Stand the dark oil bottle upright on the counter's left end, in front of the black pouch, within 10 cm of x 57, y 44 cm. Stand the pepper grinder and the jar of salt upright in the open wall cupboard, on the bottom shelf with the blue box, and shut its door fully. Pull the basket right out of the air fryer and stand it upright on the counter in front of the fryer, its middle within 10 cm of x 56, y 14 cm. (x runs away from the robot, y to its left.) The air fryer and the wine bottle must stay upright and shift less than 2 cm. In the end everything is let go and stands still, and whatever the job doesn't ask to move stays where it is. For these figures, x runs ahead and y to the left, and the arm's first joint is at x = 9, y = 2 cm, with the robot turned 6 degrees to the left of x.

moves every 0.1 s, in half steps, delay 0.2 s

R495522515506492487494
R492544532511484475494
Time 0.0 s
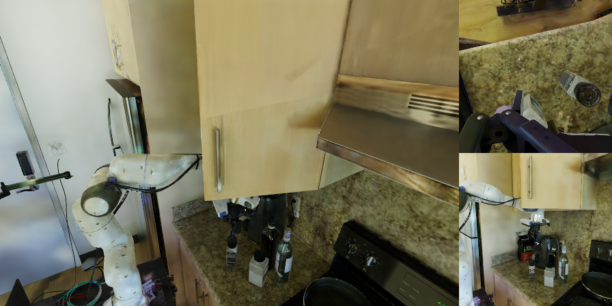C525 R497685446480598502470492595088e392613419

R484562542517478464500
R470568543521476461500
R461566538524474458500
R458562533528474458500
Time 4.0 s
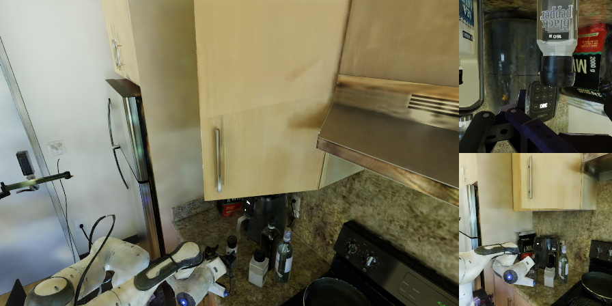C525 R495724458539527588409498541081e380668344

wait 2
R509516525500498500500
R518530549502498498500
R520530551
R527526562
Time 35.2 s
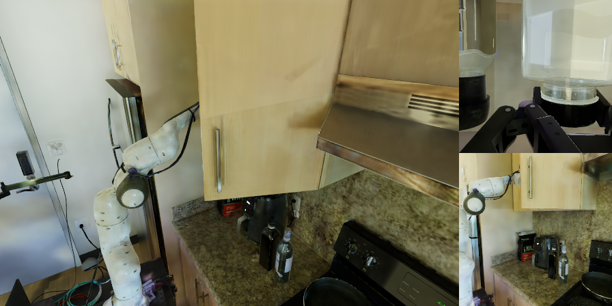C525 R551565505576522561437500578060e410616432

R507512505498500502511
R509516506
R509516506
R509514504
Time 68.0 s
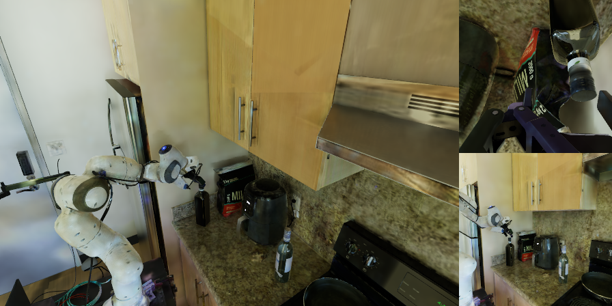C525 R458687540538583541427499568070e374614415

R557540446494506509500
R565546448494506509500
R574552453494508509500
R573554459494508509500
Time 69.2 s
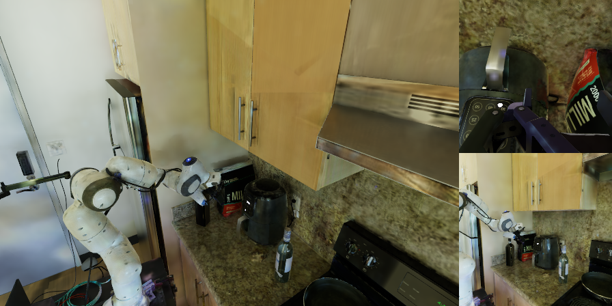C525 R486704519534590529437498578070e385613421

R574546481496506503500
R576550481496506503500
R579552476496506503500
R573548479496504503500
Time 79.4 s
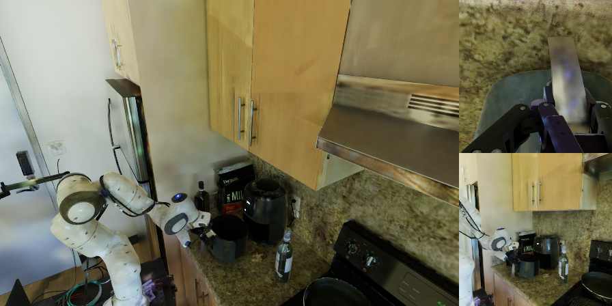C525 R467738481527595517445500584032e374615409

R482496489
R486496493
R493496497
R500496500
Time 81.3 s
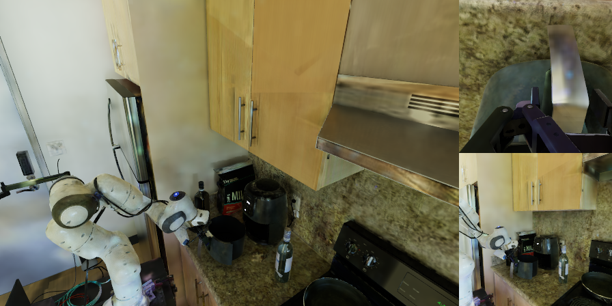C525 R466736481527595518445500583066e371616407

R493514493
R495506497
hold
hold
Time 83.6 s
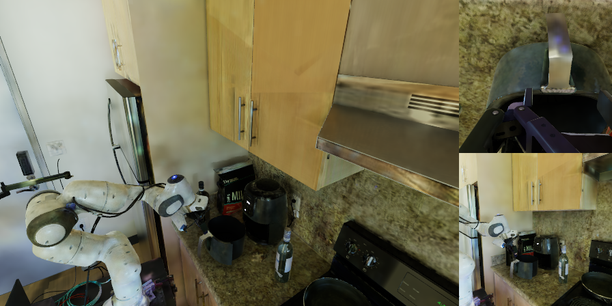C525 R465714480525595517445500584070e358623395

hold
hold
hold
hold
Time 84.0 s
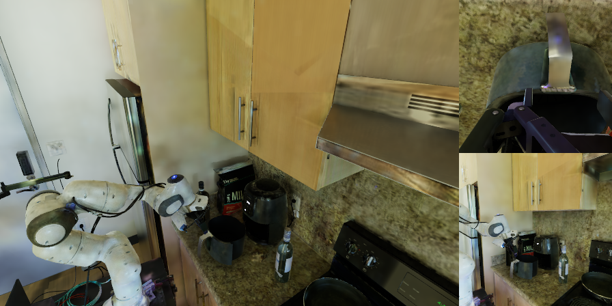C525 R464714480525595517445500584070e358623395

hold
hold
hold
hold
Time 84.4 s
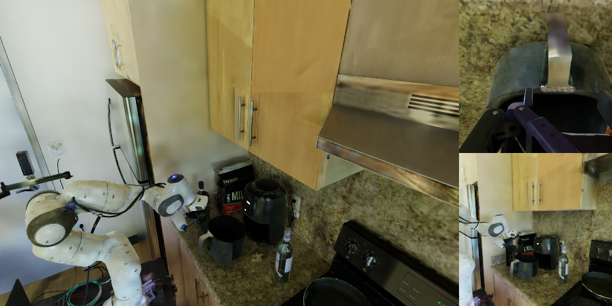C525 R464714480525595517445500584070e358623396

hold
hold
hold
hold
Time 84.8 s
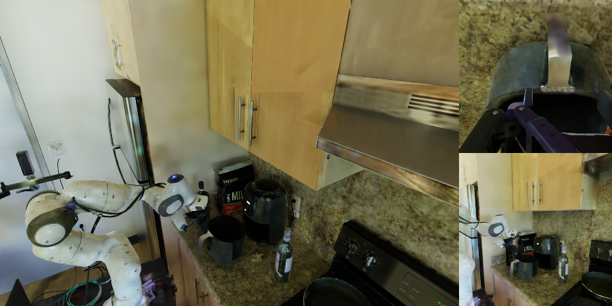C525 R464714480525595517445500584070e358623396

done
